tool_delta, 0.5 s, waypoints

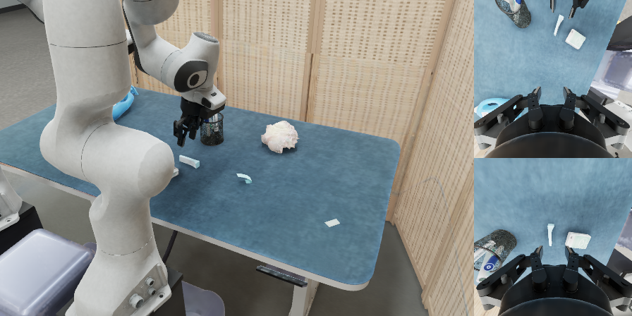R -158 588 1003, -24 97 9, -51 -5 -86, 50. L -376 467 1076, 1 100 0, -18 0 -98, 50. Camera 691, 0 55 83, 100 0 0

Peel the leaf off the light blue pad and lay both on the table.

R500498502500500500501 L500500500500500500499
